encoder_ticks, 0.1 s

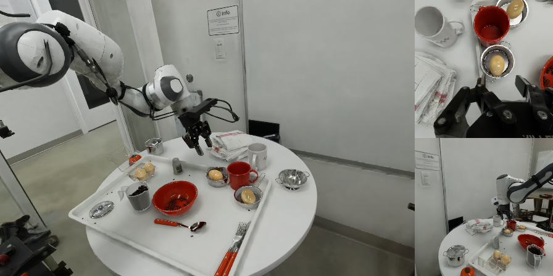R joints 5 59 -4 -69 -23 126 -69, 760 -39 147, 4 -36 -93, -100 5 -6, 55. Camera 133 -521 583, 72 53 -44, 54 -83 -13
2104,2717,2006,1265,1787,3486,1262,55

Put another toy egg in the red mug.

2131,2657,2030,1193,1865,3456,1414,54
